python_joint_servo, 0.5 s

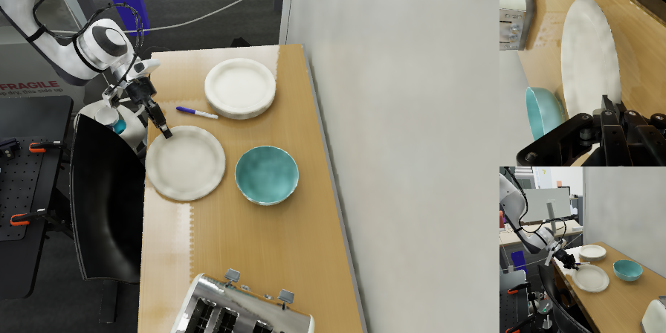R joints 77 52 -40 -125 -48 142 57, 497 126 51, 45 -74 -50, -26 43 -87, 6. Camera 692 -448 930, 4 46 -89, 100 -7 1
arm.servo_j([1.339, 0.911, -0.696, -2.179, -0.831, 2.483, 0.991])
arm.gripper.move(0.006)

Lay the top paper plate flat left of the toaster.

arm.servo_j([1.287, 0.924, -0.650, -2.130, -0.821, 2.462, 0.983])
arm.gripper.move(0.018)
